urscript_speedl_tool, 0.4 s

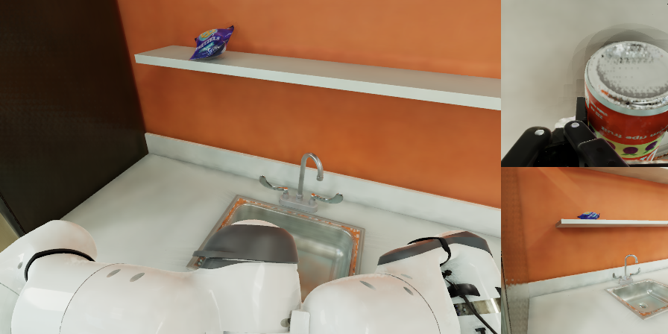R 392 702 375, -21 89 41, -90 -1 -45, 57. Camera 731, 0 56 83, 100 0 0

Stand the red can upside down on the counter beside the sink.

speedl(in_tool([-0.023, 0.000, -0.045, 0.01, 0.34, 0.00]), a=5)
rq_move(205)
